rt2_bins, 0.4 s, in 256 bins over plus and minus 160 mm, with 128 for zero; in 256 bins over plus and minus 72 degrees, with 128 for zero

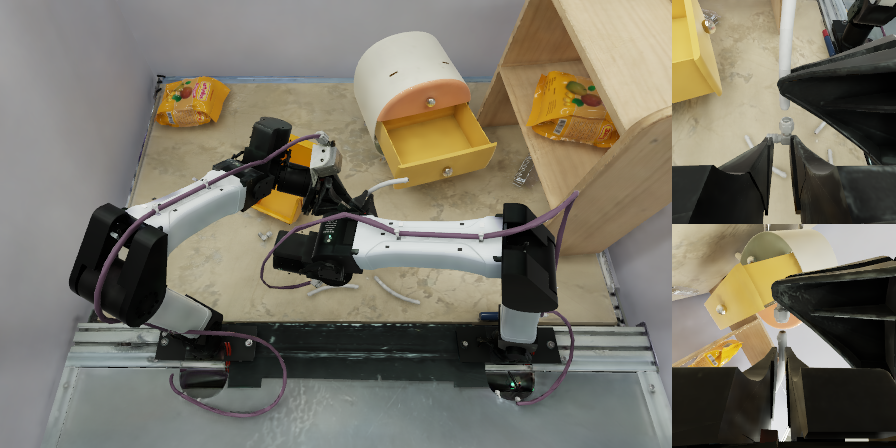R 223 -10 216, 82 -16 -54, 43 79 43, 7. L 238 18 178, -10 -95 -28, -99 8 8, 18. Camera -168 31 879, 46 1 -89, 1 -100 -1

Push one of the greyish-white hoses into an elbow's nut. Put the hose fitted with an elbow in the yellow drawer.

0 127 131 123 128 128 128 255 128 129 128 128 128 128 255
